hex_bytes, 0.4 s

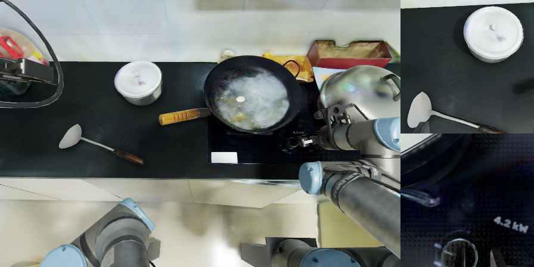R 367 674 319, -19 89 41, 94 6 32, 26. L -356 338 301, 3 88 48, 100 0 -5, 88. Camera 741, -1 89 45, 100 1 0

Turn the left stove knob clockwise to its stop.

8487ED85F8C1824702B21800800800800800800000
